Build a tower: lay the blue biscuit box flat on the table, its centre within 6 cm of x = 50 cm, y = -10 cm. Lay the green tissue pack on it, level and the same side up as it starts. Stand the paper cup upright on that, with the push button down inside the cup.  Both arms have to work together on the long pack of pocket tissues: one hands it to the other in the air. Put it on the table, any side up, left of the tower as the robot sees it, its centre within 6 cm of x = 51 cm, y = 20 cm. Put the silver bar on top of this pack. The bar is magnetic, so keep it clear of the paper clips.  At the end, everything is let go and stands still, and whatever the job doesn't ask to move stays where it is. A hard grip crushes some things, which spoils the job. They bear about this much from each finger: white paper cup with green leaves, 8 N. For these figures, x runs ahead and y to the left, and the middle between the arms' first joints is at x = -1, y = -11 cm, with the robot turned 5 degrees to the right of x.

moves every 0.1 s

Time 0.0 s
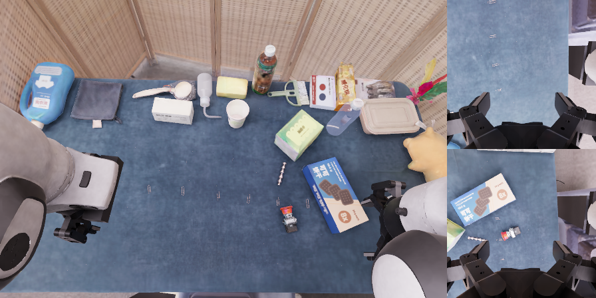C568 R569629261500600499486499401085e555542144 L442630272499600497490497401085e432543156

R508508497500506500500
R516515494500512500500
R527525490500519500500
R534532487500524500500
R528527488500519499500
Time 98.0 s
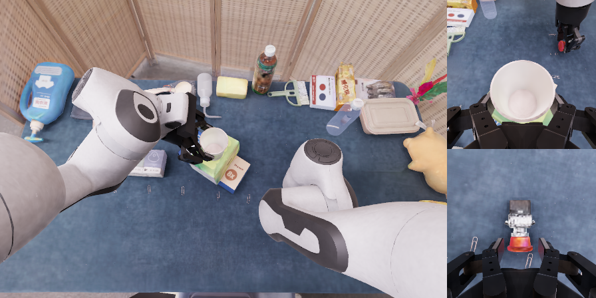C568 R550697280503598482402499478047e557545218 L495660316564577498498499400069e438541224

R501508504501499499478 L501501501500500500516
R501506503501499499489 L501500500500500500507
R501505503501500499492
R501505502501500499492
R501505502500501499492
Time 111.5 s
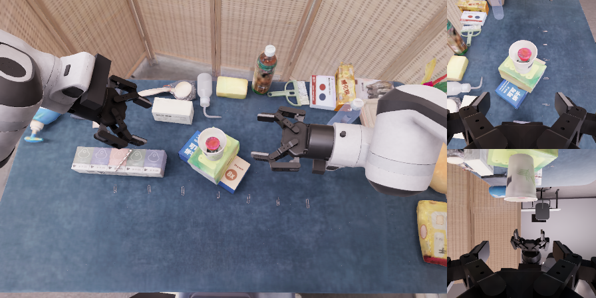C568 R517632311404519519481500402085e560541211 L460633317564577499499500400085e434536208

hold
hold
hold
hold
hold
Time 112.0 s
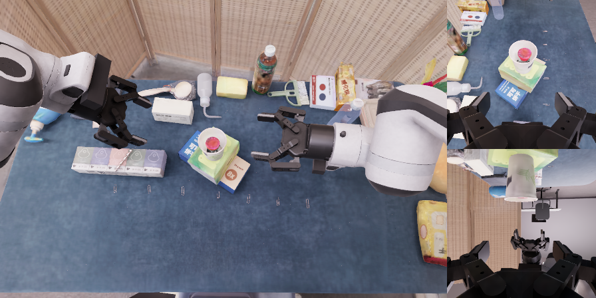C568 R517632311404519519481500402085e560541211 L460633317564577499499500400085e434536208

hold
hold
hold
hold
hold
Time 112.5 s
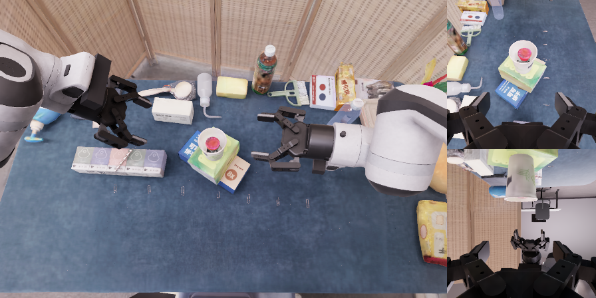C568 R517632311404519519481500402085e560541211 L460633317564577499499500400085e434536208

done
